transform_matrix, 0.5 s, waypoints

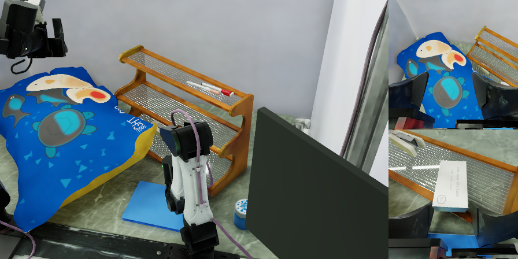R 307 -197 39, 97 0 -25, 1 -100 1, 71. L 296 199 456, 95 10 -30, 13 -99 5, 87. Camera -710 -437 1030, 77 17 -61, 21 -98 0
right matrix: 0.255 0.006 0.967 0.307 0.009 -1.000 0.004 -0.197 0.967 0.008 -0.255 0.039; gripper: 0.071
left matrix: 0.297 0.126 0.947 0.296 0.089 -0.991 0.104 0.199 0.951 0.053 -0.305 0.456; gripper: 0.087

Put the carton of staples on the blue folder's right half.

right matrix: 0.224 -0.021 0.974 0.324 0.004 -1.000 -0.022 -0.199 0.975 0.009 -0.224 0.046
left matrix: 0.296 0.126 0.947 0.296 0.089 -0.991 0.104 0.199 0.951 0.053 -0.304 0.457; gripper: 0.088
